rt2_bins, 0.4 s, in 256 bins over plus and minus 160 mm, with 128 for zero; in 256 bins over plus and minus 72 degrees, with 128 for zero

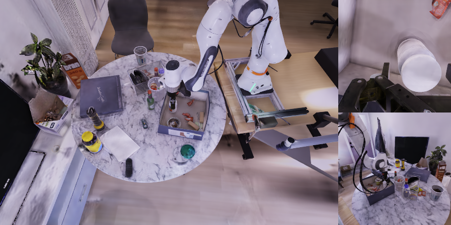R 518 77 76, -2 0 -100, 10 99 -1, 80. Camera 639 800 1136, -7 -53 -85, -99 13 0

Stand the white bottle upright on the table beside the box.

0 124 127 123 128 128 128 23
